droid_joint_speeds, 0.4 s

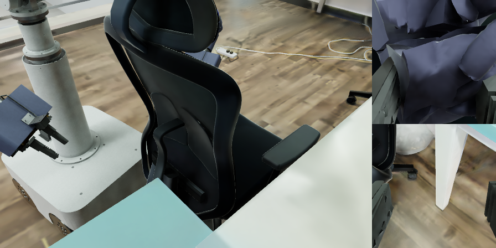R joints 9 26 3 -138 17 55 63, 374 -299 875, 63 34 -70, 48 -88 1, 41. L joints 33 41 -44 -95 -108 43 86, 319 306 723, 13 -83 -54, -99 -15 0, 27. Camera 906 -510 1353, -46 62 -64, 80 60 0

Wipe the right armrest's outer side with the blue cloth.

[0.00, 0.00, 0.00, 0.00, 0.00, 0.00, 0.00, 0.50, -0.07, 0.04, 0.03, 0.14, 0.03, 0.01, 0.00, 1.00]
